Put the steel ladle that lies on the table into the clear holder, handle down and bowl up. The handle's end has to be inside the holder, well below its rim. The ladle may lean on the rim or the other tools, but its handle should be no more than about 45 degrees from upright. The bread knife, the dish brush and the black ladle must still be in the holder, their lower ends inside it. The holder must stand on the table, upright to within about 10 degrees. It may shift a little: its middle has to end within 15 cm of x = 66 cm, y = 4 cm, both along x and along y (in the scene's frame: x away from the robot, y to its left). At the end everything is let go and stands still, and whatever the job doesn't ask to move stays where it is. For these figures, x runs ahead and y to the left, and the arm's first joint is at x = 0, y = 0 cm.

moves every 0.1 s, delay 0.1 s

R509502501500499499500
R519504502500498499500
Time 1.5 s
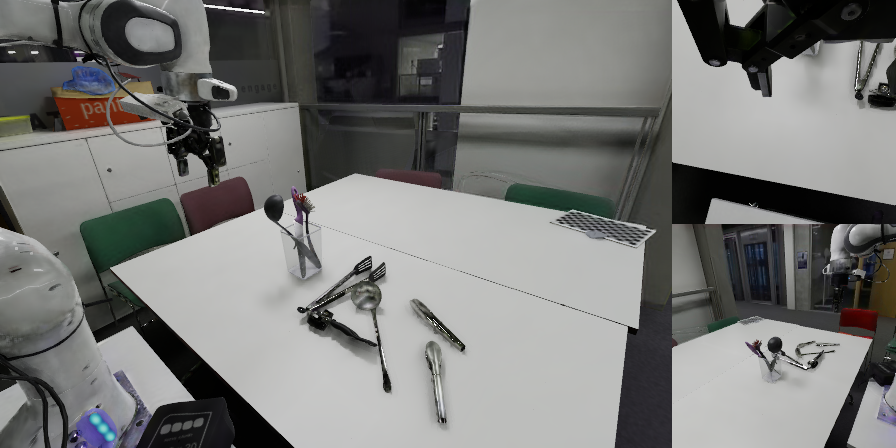C525 R425552420486599504414486549087e357491325

R533507504500496498500
R546510505499494497500
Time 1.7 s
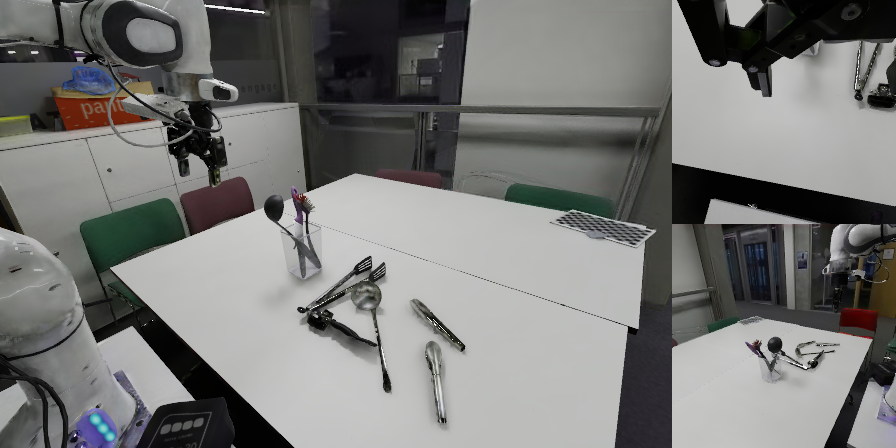C525 R427553420487599504414486548087e358491326

R544509505499494497500
R547510507499493497500
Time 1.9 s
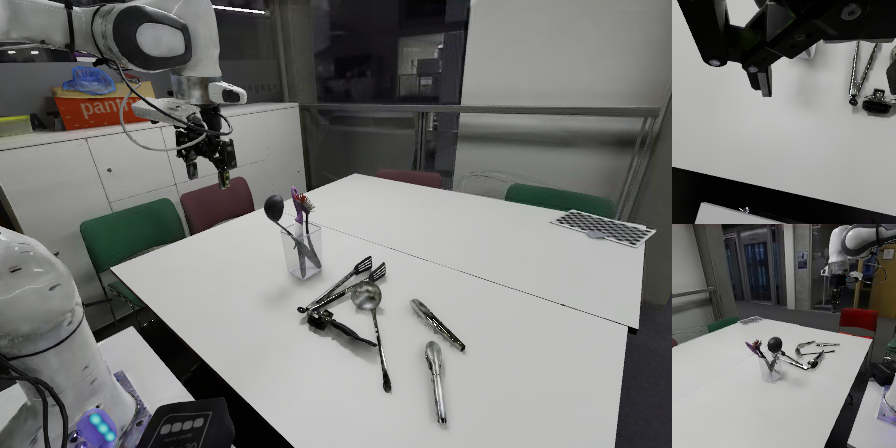C525 R432555420488599504412487546087e360489328

R550511508499493497500
R554512508499492496500
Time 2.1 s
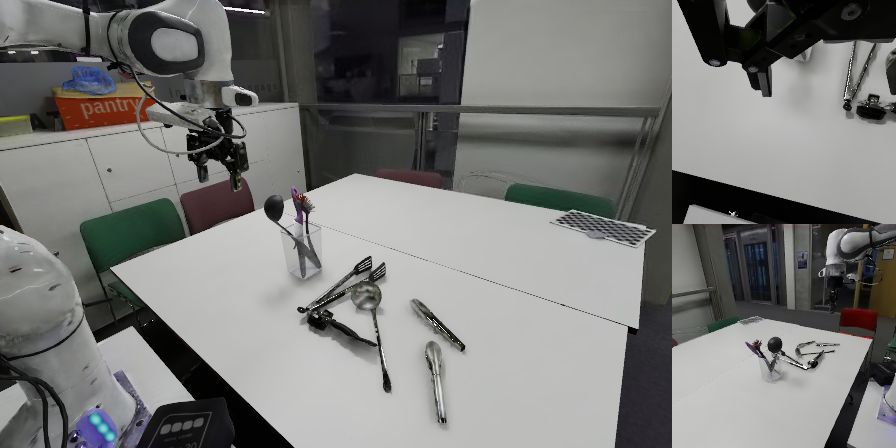C525 R437557421489599504411488544087e363488331

R545509507499494497500
R545511507499494497500
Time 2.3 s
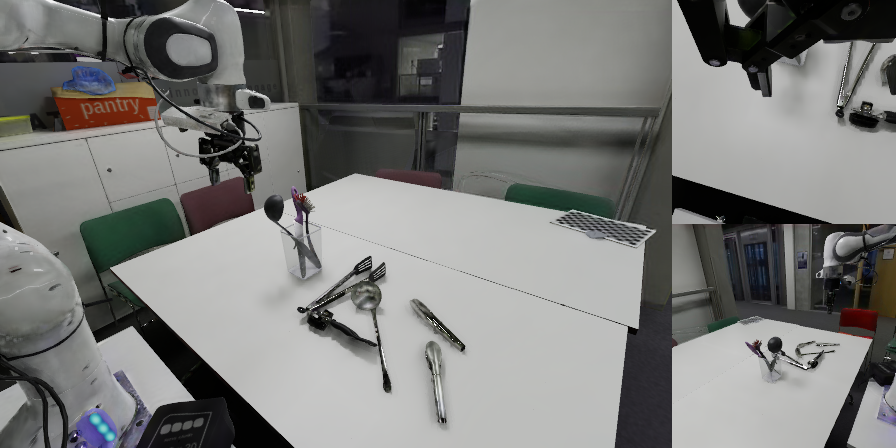C525 R443559422490599503409490541087e366486334

R546513508499493496500
R551515508499493495500
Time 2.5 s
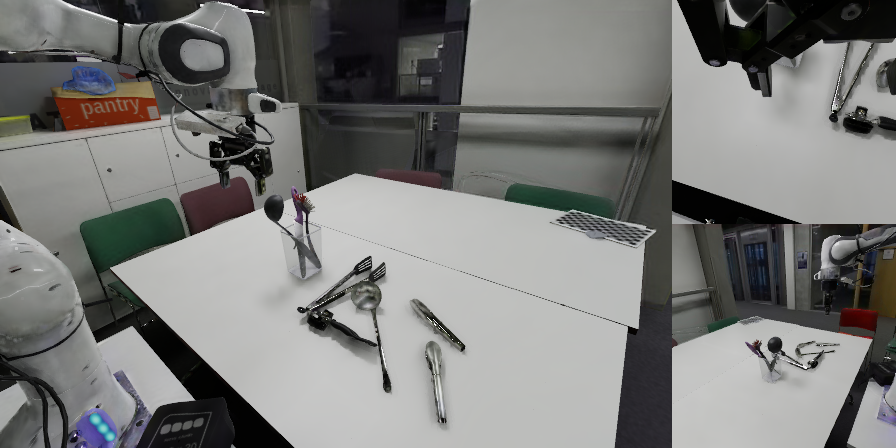C525 R448561423491600503408491539087e369485337

R543512506498494496500
R543515506498494497500
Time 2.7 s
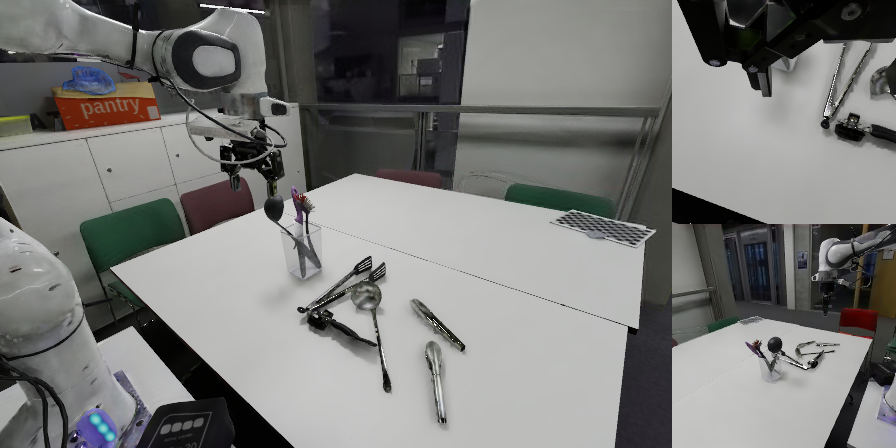C525 R454564424493600503407492537087e371484340

R545517507499493496500
R550520508499492496500
